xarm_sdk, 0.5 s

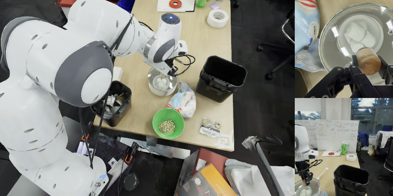R 581 -123 122, 1 0 -100, 27 96 0, 36. Camera 74 -262 885, 40 19 -90, 41 -91 -1
arm.set_servo_cartesian([581.1, -123.1, 122.4, -180.0, 0.5, 164.2])
arm.set_gripper_position(348)

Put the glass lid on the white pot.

arm.set_servo_cartesian([582.4, -123.5, 115.3, -180.0, 0.1, 164.2])
arm.set_gripper_position(0)
